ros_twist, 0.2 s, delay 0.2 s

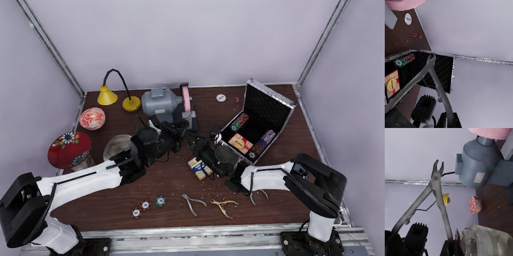R 337 18 205, 76 65 2, 6 -4 -100, 6. L 341 22 266, 75 -64 -16, 17 -5 98, 7. Camera -90 -2 882, 56 0 -83, -3 -100 -2

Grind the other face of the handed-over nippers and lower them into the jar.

right_twist: {linear: {x: 0.000, y: 0.000, z: 0.000}, angular: {x: 0.00, y: 0.00, z: 0.00}}
right_gripper: {position: 0.036}
left_twist: {linear: {x: 0.006, y: 0.006, z: 0.002}, angular: {x: 0.00, y: 0.00, z: 0.02}}
left_gripper: {position: 0.000}
